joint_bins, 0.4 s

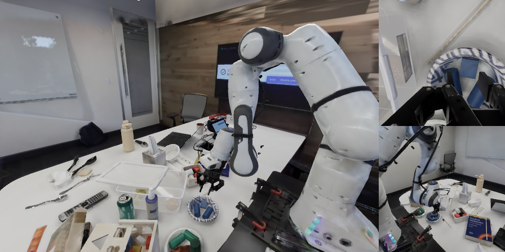R joints -4 39 -2 -151 -27 203 -99, 408 41 93, 21 14 -97, -85 -46 -25, 38. Camera 78 553 654, 62 -71 -34, -75 -67 3

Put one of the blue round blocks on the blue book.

132 128 129 126 125 129 122 109
